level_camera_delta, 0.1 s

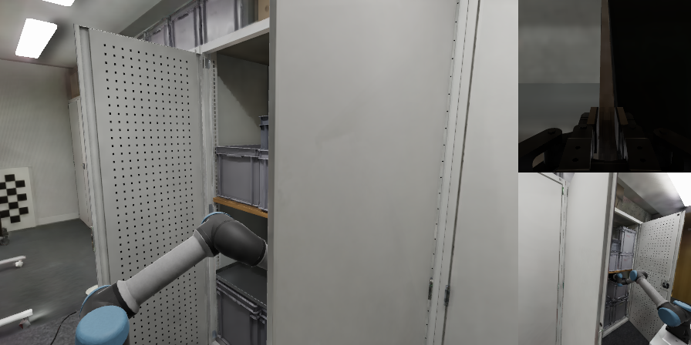R 348 596 1275, 63 48 62, 70 0 -71, 14. Camera 728, 0 14 99, 100 0 0

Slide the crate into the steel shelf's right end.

R514500491500501499486
